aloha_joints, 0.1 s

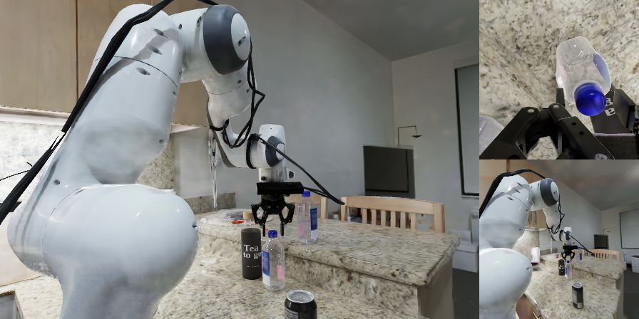R joints 13 17 7 -109 2 132 -27, 605 220 57, 7 8 -99, -73 69 0, 54. Camera -112 -338 274, 72 70 3, 70 -72 -3
[0.226, 0.298, 0.114, -1.899, 0.028, 2.300, -0.475, 0.61]

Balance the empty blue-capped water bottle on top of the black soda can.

[0.226, 0.290, 0.115, -1.912, 0.028, 2.309, -0.477, 0.62]
